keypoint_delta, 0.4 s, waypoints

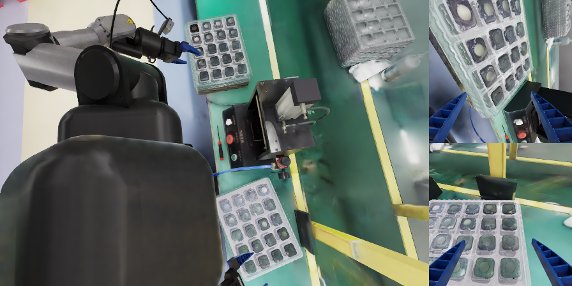R 143 770 -288, 75 57 35, 41 2 -91, 102. L -97 774 505, 77 64 10, 64 -75 -14, 102. Camera 923, 0 98 19, 100 0 0

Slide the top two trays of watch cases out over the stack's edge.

L465512505492518536479508495
